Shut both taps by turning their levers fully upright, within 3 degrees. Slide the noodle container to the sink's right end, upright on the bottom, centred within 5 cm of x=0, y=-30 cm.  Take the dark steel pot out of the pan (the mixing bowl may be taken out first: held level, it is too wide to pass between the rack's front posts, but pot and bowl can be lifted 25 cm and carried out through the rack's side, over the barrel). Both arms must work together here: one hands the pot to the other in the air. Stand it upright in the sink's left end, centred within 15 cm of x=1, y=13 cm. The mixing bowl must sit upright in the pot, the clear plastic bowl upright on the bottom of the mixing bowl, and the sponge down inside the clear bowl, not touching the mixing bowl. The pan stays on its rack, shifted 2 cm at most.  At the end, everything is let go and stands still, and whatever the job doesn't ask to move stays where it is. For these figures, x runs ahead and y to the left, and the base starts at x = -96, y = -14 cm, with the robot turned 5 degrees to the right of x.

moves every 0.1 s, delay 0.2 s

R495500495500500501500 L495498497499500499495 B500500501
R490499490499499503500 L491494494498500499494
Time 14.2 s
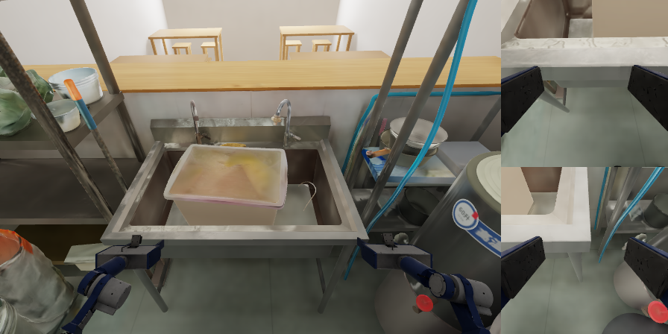C540 R600686363502565576600501497086e599638232 L404689365500567574600500500086e398638235 E500539

R480498479498498506500 L481489489495499498482
R472497471497498509500 L473485484493499497484
R463497462496498511495 L463479480491499496472
R457495457496497512495 L457476476489498495476
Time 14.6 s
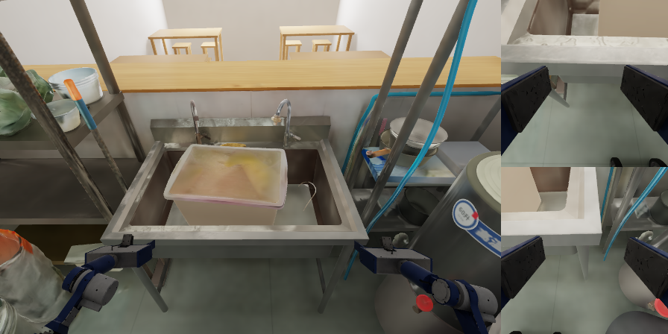C540 R592684356495567574600508499086e598638225 L396685361501572569600497502068e388636236 E500539

R455496454495497513495 L454475476489498495469
R455496454495497513495 L455475476489498495475
R455495454496497513495 L461478479490498496479
R455495454496497513500 L469482482492499497484
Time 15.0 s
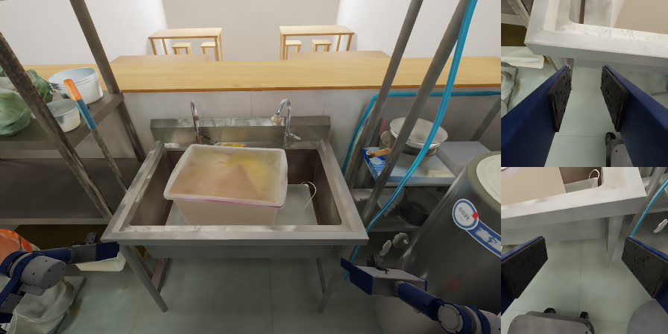C540 R575682340481568570597524503081e595637213 L378676351504582557599490507027e372631237 E500539

R455495454495496513495 L479488488495500498487
R455495454495497514495 L487492492497500499492
R455495454496497513495 L496497496
R454494454496497513500
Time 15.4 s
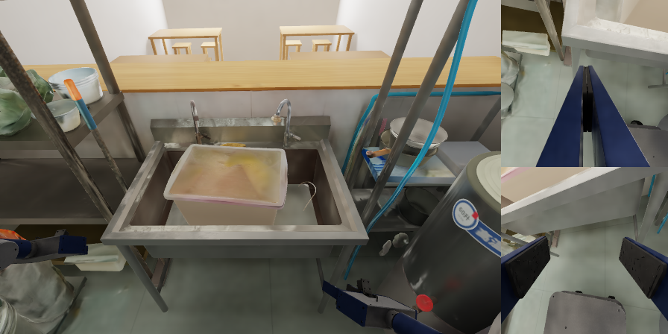C540 R551679318461566564589546506074e592631197 L365668345507587548598486511000e361624240 E500539

R455494454495497513495
R455495454495496513500
R462496461496497511500
R468496466497498510500
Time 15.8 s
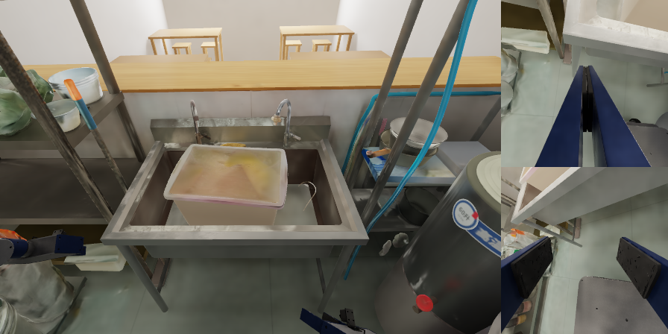C540 R533676301447561559579561507069e591625185 L364668345507587548598486511000e360623240 E500539

R478497476498499507500
R486499485498499504500
R493500493
R499501498
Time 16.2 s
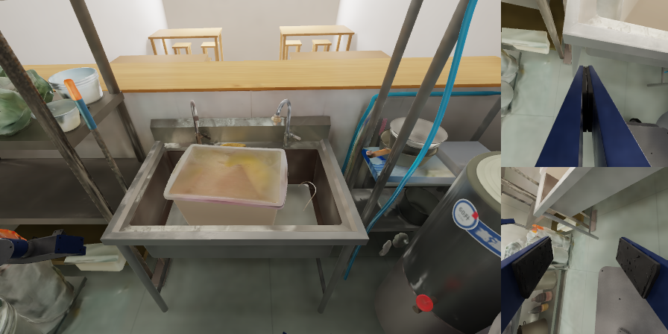C540 R520674288438556555570571507069e592619178 L364668345507587548598486511000e360623240 E500539

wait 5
B505500499
B510501497
B515501496
B518502497
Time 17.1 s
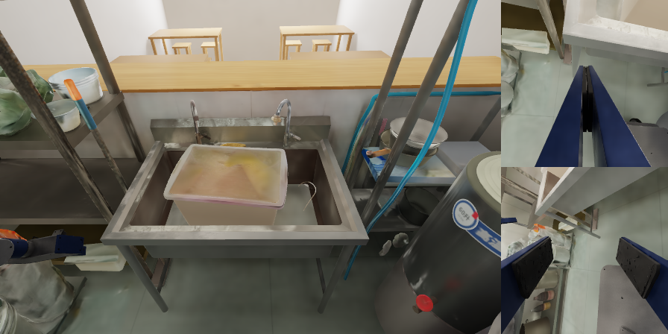C540 R519674288437555554569572507069e592619179 L364668345507587548598486511000e360623240 E500539

B518502496
B518503496
B518503496
B519503495
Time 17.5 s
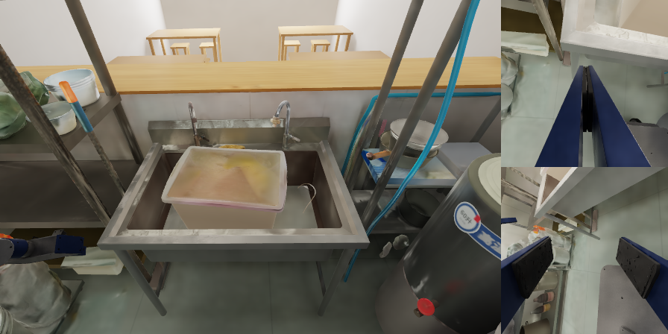C540 R523673292437555555569572507069e595619182 L369668351507587548599486510000e364623246 E500539

B519503495
B519502495
B519502495
B518502496
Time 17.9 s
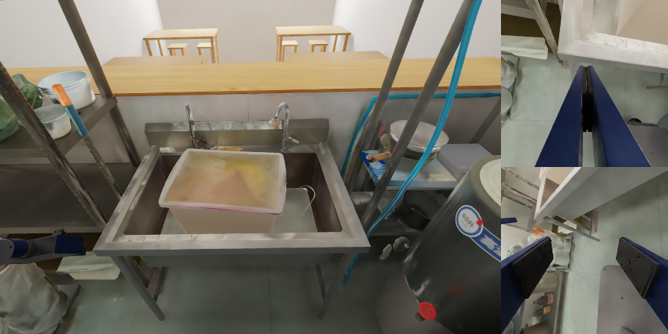C541 R523675293438555555569572507069e595620183 L369669351507587548599486510000e364625246 E500539

B518503496
B518503495
B519503495
B519503495
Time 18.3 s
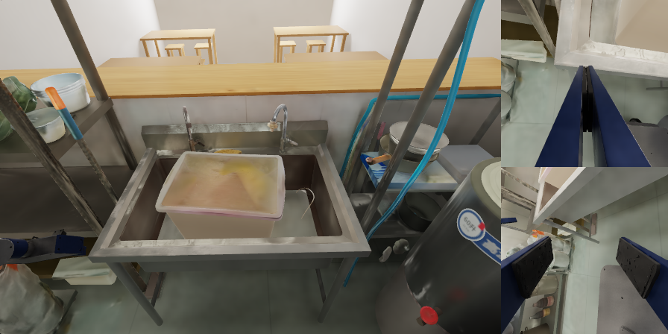C541 R522676293438555555569572507069e594621183 L367670351507587548599486510000e363625247 E500539

B519503495
B519502496
B518502496
B518502496
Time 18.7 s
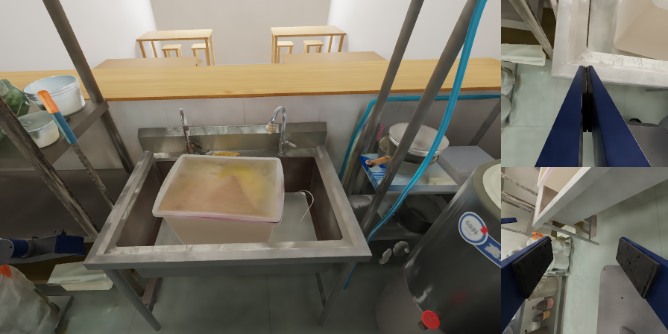C541 R518675291438555555569572506069e589620180 L364669350508587548599486509000e358624246 E500539

B518503495
B518503495
B519503495
B519503495
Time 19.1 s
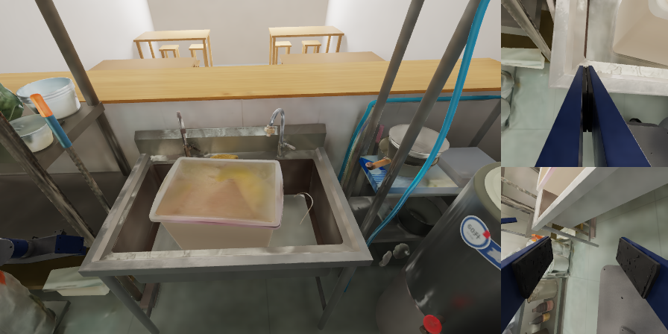C540 R520674291438555555569572506068e592619181 L366668350507587548599486510000e361623245 E500539

B519503496
B519502496
B518502496
B518502495
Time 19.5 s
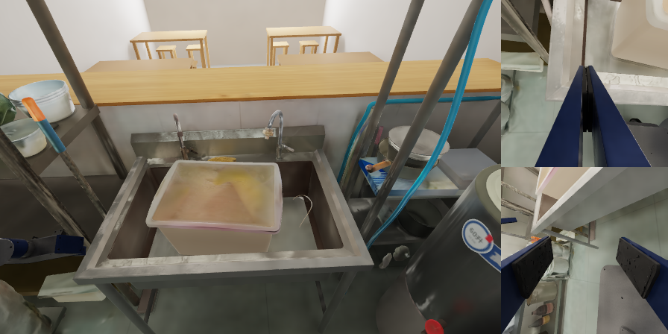C541 R522677290437555554569572507068e596622181 L367671347507587548598486511000e364627242 E500539

B518503495
B518503495
B519503495
B519503496
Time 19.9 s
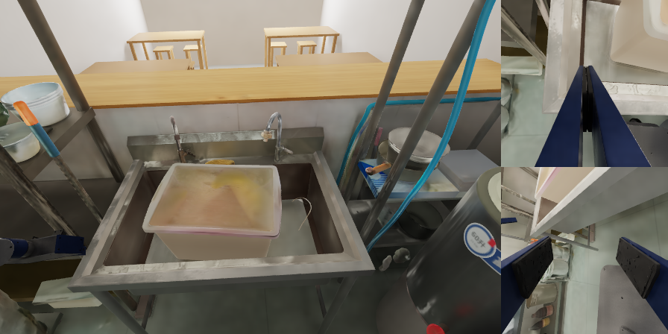C539 R524672292437555554569572507068e597617183 L369666348507587548598486511000e365621243 E500539

B519502496
B519502496
B519502495
B518503495
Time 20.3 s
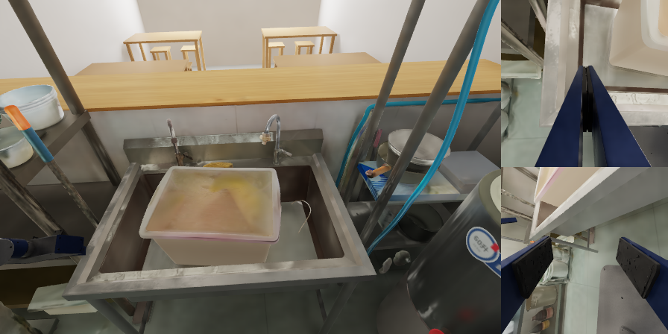C540 R520673292437555555569572507068e593618182 L366667350507587548599486510000e361622245 E500539

B518503495
B518503495
B518503495
B519503495
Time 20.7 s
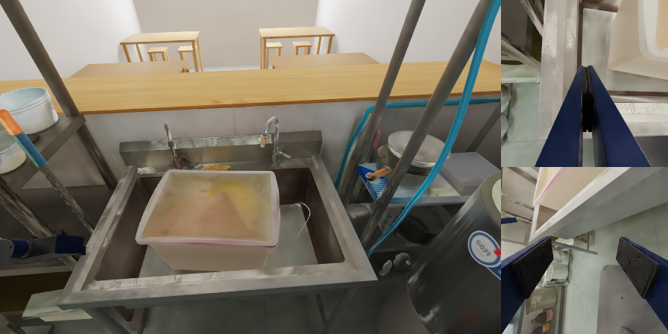C540 R521675293437555555569572507068e593620183 L367669351507587548599486510000e362624246 E500539

B519503496
B519502496
B519502496
B518502495
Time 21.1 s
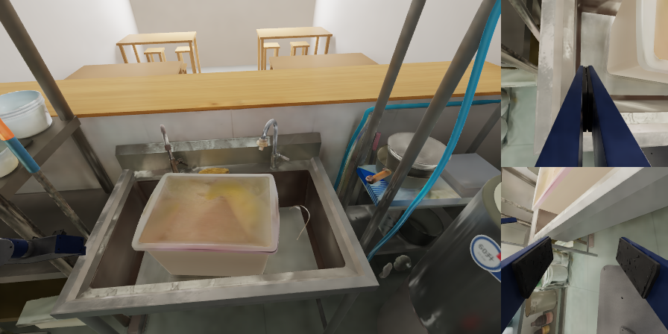C540 R519673297438555555569572506068e591618187 L365667356507587548599486510000e360622251 E500539

B518502495
B518502495
B518503495
B519503496
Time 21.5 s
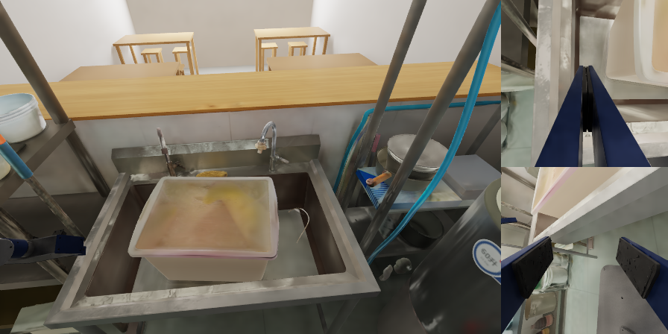C540 R522675293438555555569572507068e594620183 L368669351507587548599486510000e363624247 E500539

B519503496
B519503496
B519502495
B518502495
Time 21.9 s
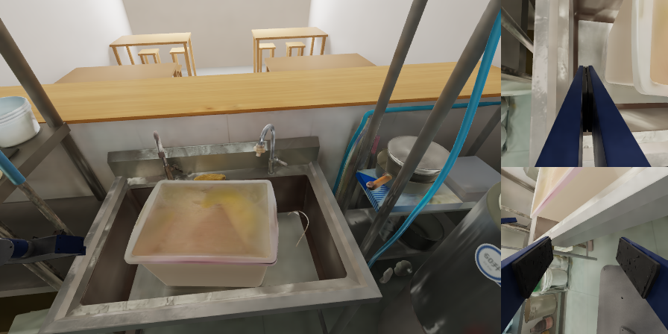C540 R523673292437555554569572507068e596618183 L368667349507587548598486511000e364622245 E500539

B518502495
B518502495
B518502495
B519502496
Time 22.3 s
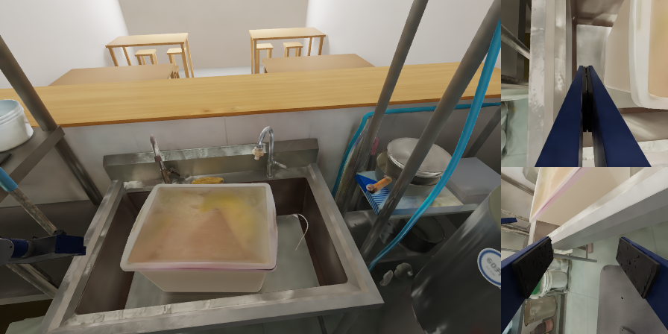C540 R517671295438555555569572506068e589616185 L364665355508587548599486509000e358620250 E500539

B519502496
B519502496
B519502495
B518502495
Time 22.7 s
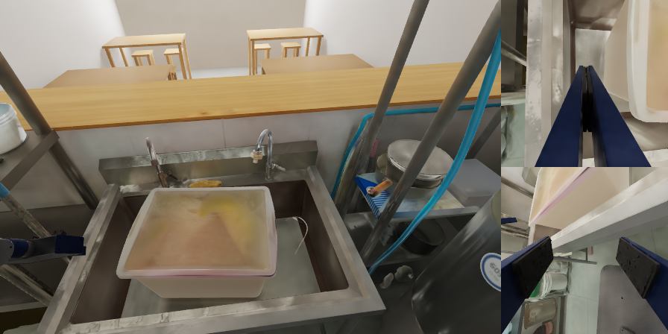C540 R524671294437555555569572507068e597617184 L370666352507587548599486510000e365621247 E500539

B518502495
B518502496
B518502496
B519502496
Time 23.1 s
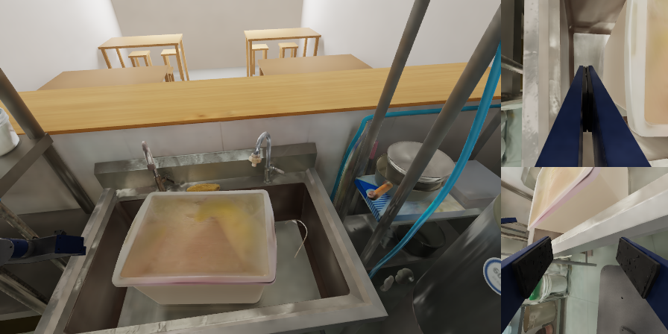C540 R520675293437555555569572507068e593620184 L366669351507587548599486510000e361624246 E500539

B519502495
B519502495
B519502495
B519501496
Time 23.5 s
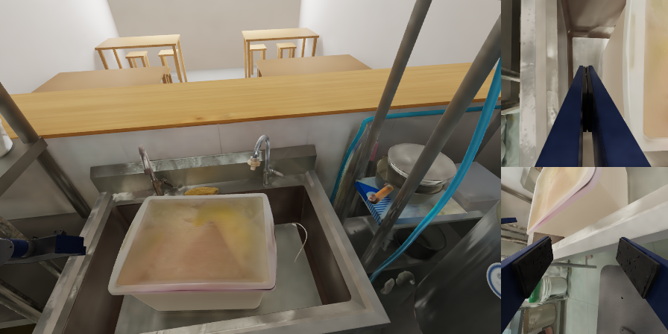C541 R520675290437555554569572507068e593620181 L365669347507587548598486511000e361624242 E500539

B519501495
B518501495
B518502495
B518502495
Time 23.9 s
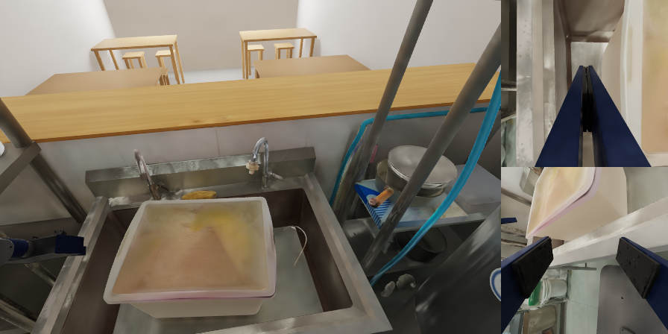C541 R523672293438555555569572506068e595617183 L369666352507587548599486510000e364621247 E500539

B519502496
B519501496
B519501496
B519501495
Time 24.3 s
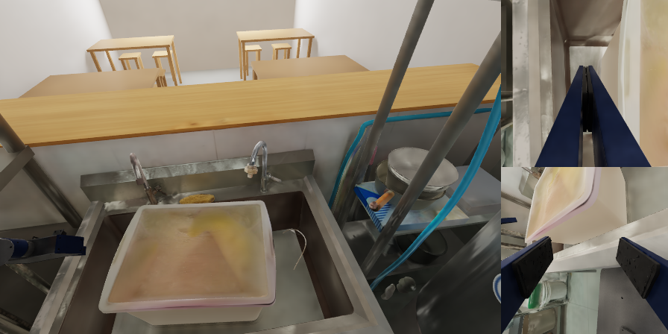C540 R522676292438555555569572506068e594621182 L368670351507587548599486510000e363625246 E500539

B518502495
B518502495
B518502495
B519501496
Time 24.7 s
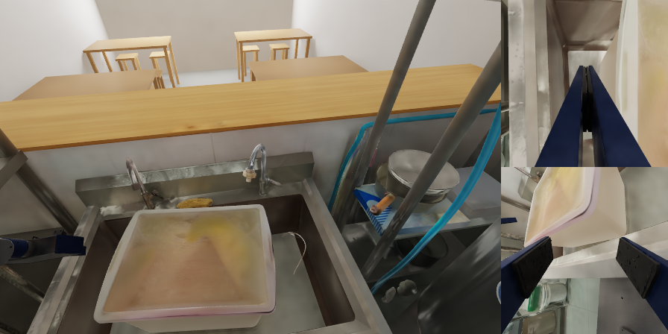C540 R520675297437555555569572507068e593620187 L366669355507587548599486510000e361624250 E500539

B519501496
B519501495
B519502495
B519502495
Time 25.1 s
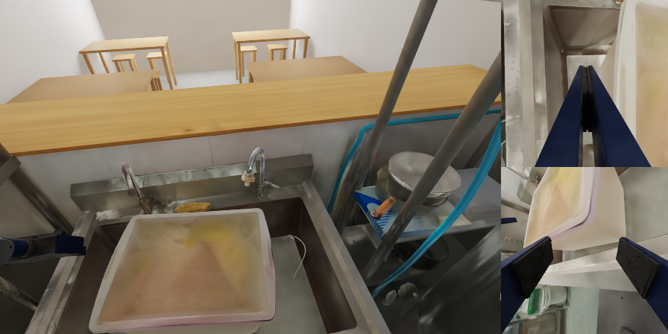C540 R524672292438555555569572506068e596618182 L370667351507587548599486510000e364622246 E500539

B519502495
B518501496
B518501496
B518501496
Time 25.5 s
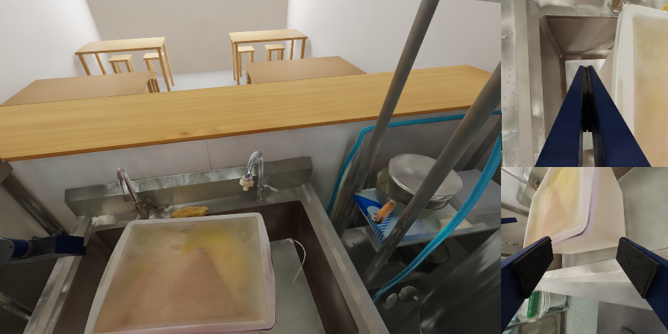C540 R522676296438555555569572507068e594621186 L368670355507587548599486510000e363625250 E500539

B518502495
B519502495
B519502495
B519501495
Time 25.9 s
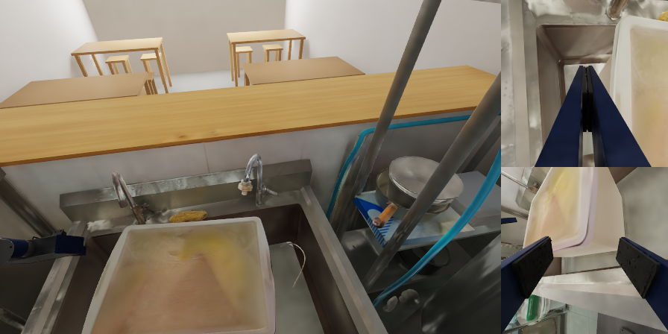C540 R519675290438555555569572506068e591620180 L365669349507587548599486510000e360624245 E500539

B519501496
B519501496
B519502496
B519502495
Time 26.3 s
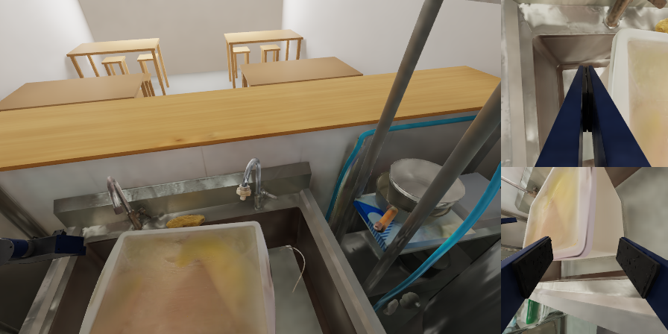C541 R520675291438555555569572507068e592620181 L365669350507587548599486510000e360624245 E500539

B518502495
B518501495
B518501495
B518501496
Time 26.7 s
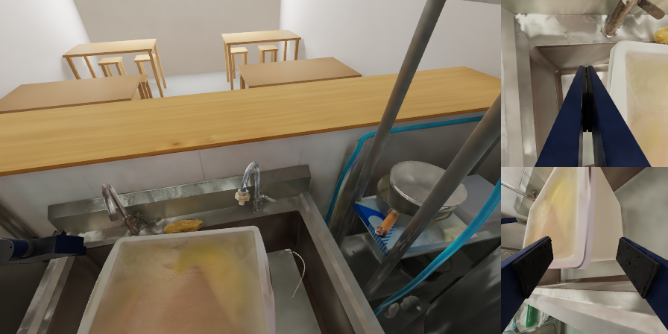C541 R519673289438555555569572506068e591619179 L365668349507587548599486510000e360623244 E500539

B514501497
B509501498
hold
hold
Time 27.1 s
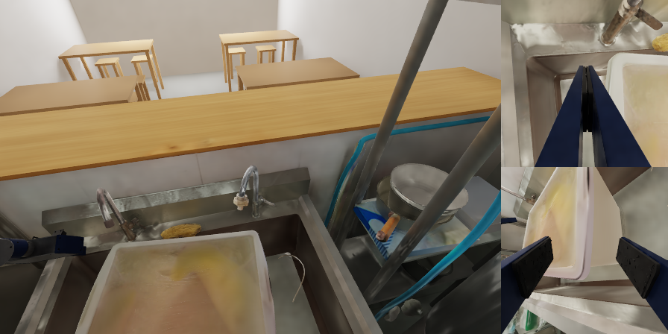C540 R520674293437555555569572507068e592619183 L365668351507587548599486510000e361623246 E500539

hold
hold
R495505501 L501506499
R490509503 L503512498
R483515508 L506523496
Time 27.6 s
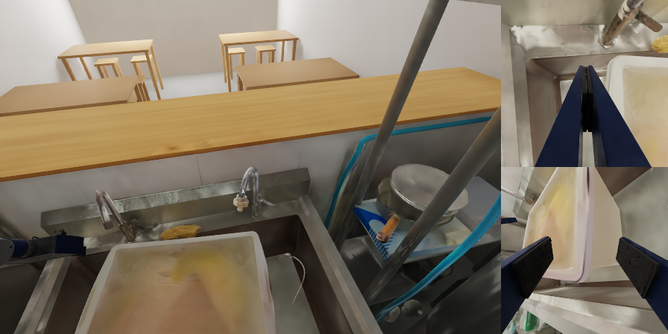C539 R520672293437556554570572507068e593617184 L366666351507587549598486511000e362621246 E500539

R476520511 L508533495
R478518511 L510536494
R482515511 L510536495
R486511511 L510526497
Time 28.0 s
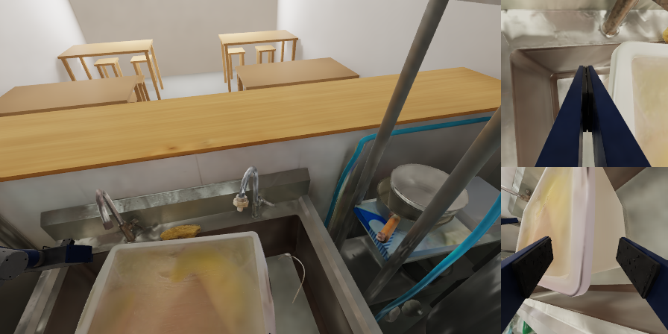C539 R511681297437556554570571507068e587621189 L369679349507587549599486511000e366624242 E500539

R489508509 L510516498
R494504505500500500460 L511509500
R499501501500500500460 L512504501
R500500500500500500473 L509502501
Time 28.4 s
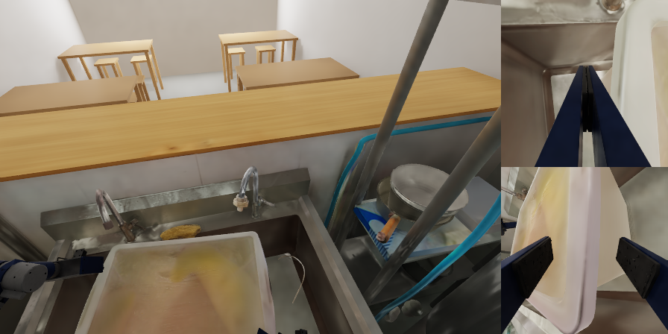C539 R507684300437556554570572507056e583623193 L373687348507587548599487510000e371627240 E500539

R500500500500500500484 L506501501
R501501500500500500489 L505500501
R501501500500500500489 L506500501
R500500500500500500489 L503500500
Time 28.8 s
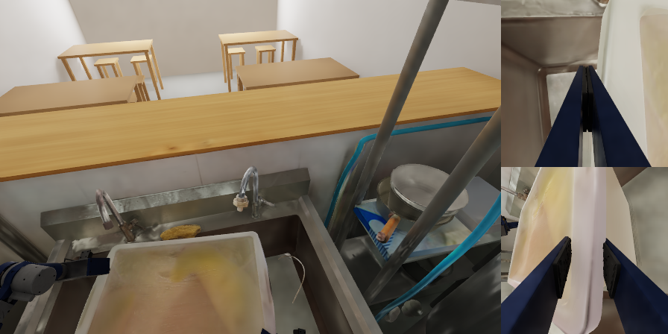C539 R506684300437555554569572507028e583623194 L376688348506587548599487510000e373628240 E500539

hold
L502500500
hold
R501500501 L503500501
R502499501 L504500501
R502498501 L504499500
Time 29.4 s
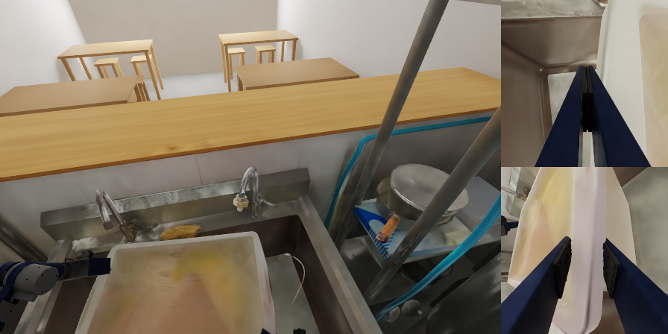C539 R506684300437555554569572507028e583623194 L376688348505588548599489510000e373629240 E500539

R503498501 L505499500
R503498502 L505499501
R503498502 L505499501
R503497502 L505498501
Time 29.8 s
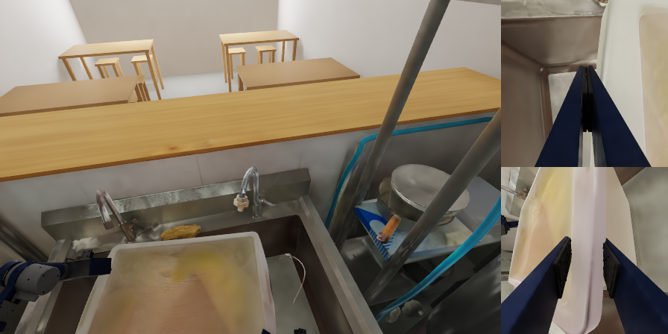C539 R507683300436556553569572507028e583623194 L377688348505588548599489510000e374629240 E500539

R503497502 L505498501
R504498502 L506499501
R505498503 L506499501
R505498504 L506500502
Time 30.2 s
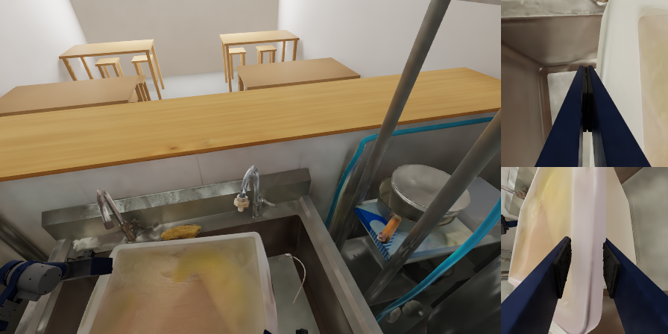C539 R508683300436556553569572506028e584623193 L378688348505588547599489510000e375629240 E500539

R506499504 L507500502
R507498505 L508499502
R507498505501499499490 L509500501500499499500
R508498506 L509500501
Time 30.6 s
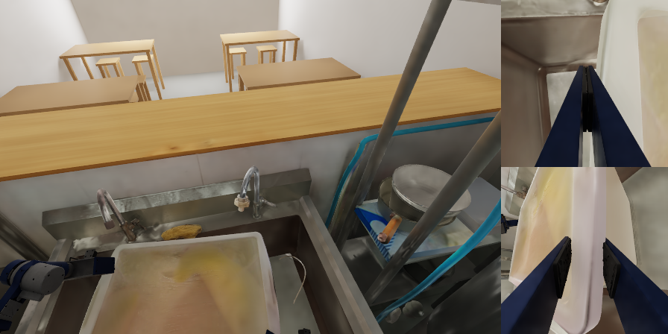C539 R509683300436556552569572506028e585624194 L379687348504588547599489510000e376630240 E500539

R509498506 L510499502
R510498506 L511500502
R511499507 L512500502500499498500
R512499507 L512499502
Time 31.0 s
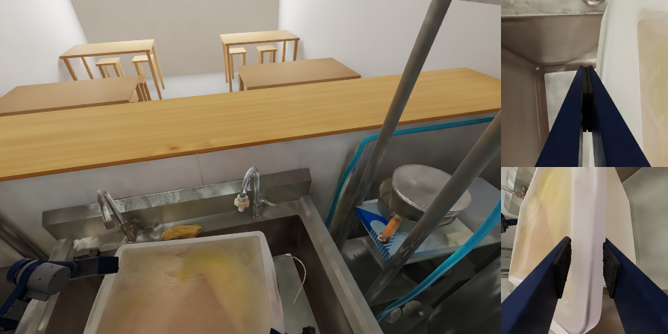C539 R513683301436557551569572507028e588625195 L382687348504588547599490511000e378631241 E500539

R512498507 L513500502
R513499507501500500490 L514500503501499498500
R513499507 L514499503
R514499507 L515499502500499499500
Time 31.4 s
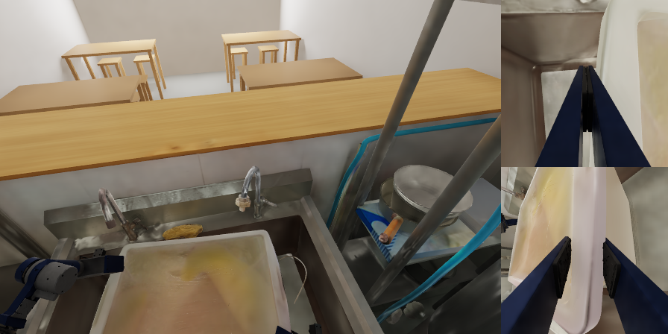C539 R517683302435557551569572507028e591625196 L386687349504588547599489512000e380631242 E500539

R513498507501499500490 L514500502
R513498507 L514500503
R513499508 L514499503501499499500
R513499507 L514499502
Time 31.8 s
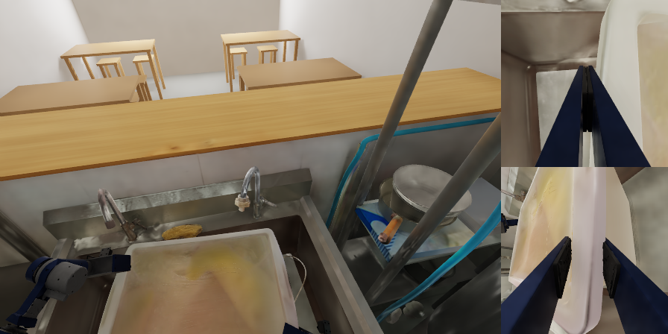C539 R523683304435556550569572508028e597626198 L391688349503588547599490513000e384633242 E500539

R513499507 L515500502500499498500
R513498507 L514500502 B500499494
R513498507500500500490 L514500502 B500499493
R514499508 L516500503500499498500 B500499495
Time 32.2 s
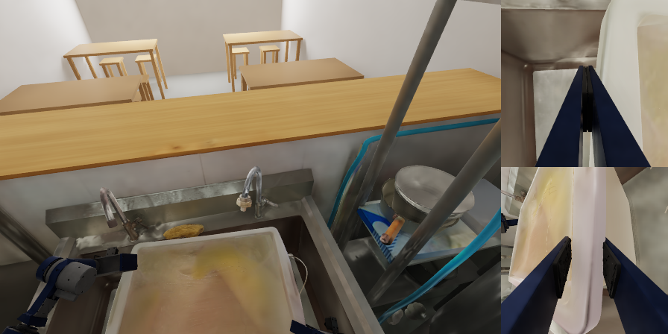C539 R527683305434556550569572509028e601627199 L395688350502588547599490514000e387634243 E500539

R513499508501500500490 L515500503
R512499507 L515499503501499498500 B500498494
R513499507 L514499502 B500498490
R513499507501499500490 L514499502 B500498490
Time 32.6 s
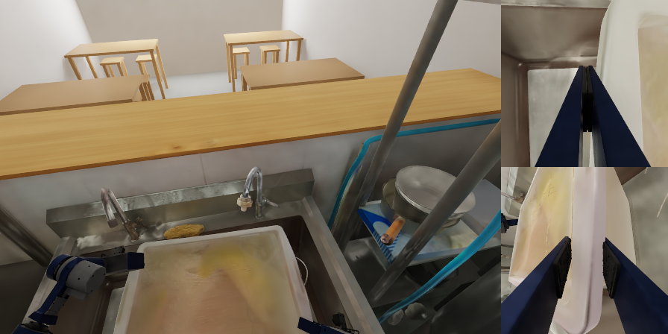C539 R532683307433557549568572510028e606627201 L399688350502588547598490515000e391635245 E500539

R514498507 L516500502500499499500 B500498492
R514499507 L516500502 B500498494
R512499507 L514499503
R512499506 L515500503500499498500
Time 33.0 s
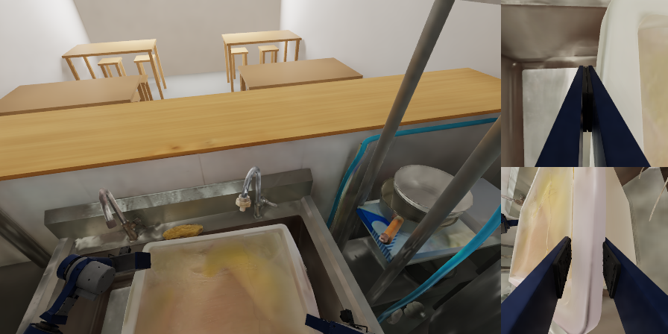C539 R537683309433556549568572510028e610627203 L404688351501588547598490516000e394635245 E500539

R513499507 L515500502
R513499507501500500490 L515499502
R514499507 L515500502501499498500
R514500507500500499490 L515500503
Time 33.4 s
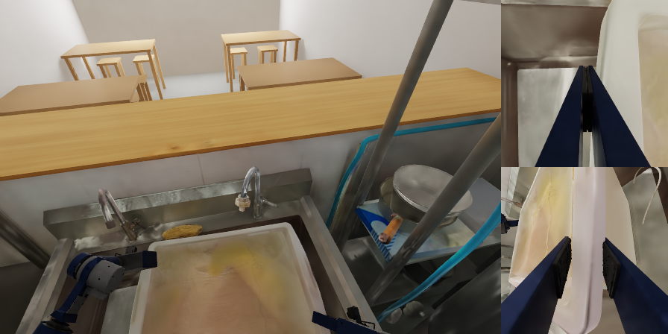C539 R543683311433556549568572511028e614627205 L409688351501588547598490516000e398636246 E500539

R513499507 L515500502
R513499507501499500490 L516499502500499499500
R513499506 L516500502
R513499507 L515500503 B500498495
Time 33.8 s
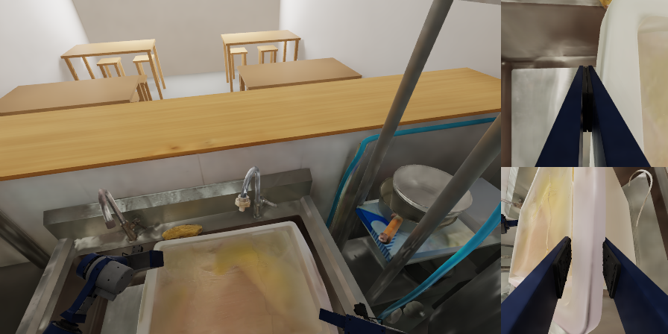C539 R547683312432556548568572511028e617626207 L413688352500588548598490518000e401636246 E500539

R513499507 L515499503500499498500 B500498495
R513499507 L515499502
R512499507 L515500502
R511499506 L513500502
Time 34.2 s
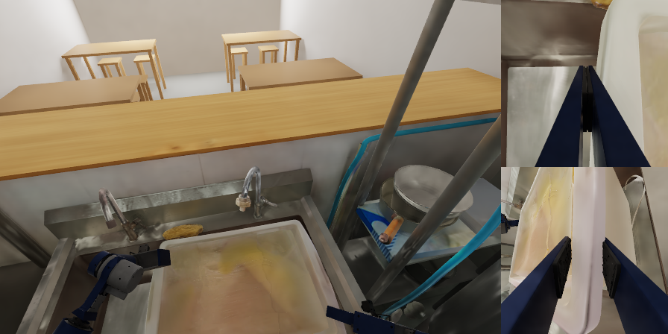C539 R553683314432556547568572512028e621626209 L419688352500588547598490518000e405636248 E500539

R509499505500500500490 L512499502501499498500
R507499504 L510499502
R505499504 L507500502
R503499503501500500533 L500499499
